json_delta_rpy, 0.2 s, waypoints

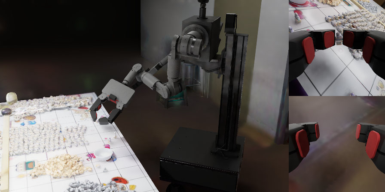R 701 -420 -40, 74 -3 -68, 1 -100 5, 106. L 529 607 64, 24 81 -54, 95 -9 30, 3. Base. Head 52 37. Camera -346 2121 855, 34 -88 -34, -93 -36 0

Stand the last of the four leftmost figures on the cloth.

{"right": {"position": {"x": -0.2, "y": 0.2, "z": 0.7}, "rotation": {"roll": 0.0, "pitch": 0.0, "yaw": -0.2}}, "left": {"position": {"x": -5.8, "y": -4.3, "z": -6.5}, "rotation": {"roll": 21.7, "pitch": 9.5, "yaw": -18.1}, "grip": 0.00}, "head": {"pan": -0.1, "tilt": 0.1}}
